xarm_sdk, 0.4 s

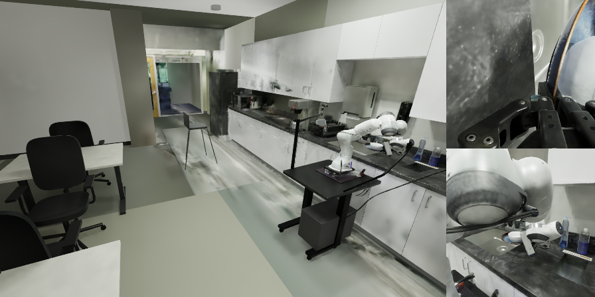R 509 -64 62, 27 78 -56, 16 54 83, 7. Camera -1986 -1243 895, 42 84 -35, 90 -45 0
arm.set_servo_cartesian([509.1, -64.0, 62.4, 124.2, 0.9, 161.6])
arm.set_gripper_position(67)

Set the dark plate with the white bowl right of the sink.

arm.set_servo_cartesian([493.8, -126.4, 63.0, 124.7, 0.2, 159.3])
arm.set_gripper_position(4)
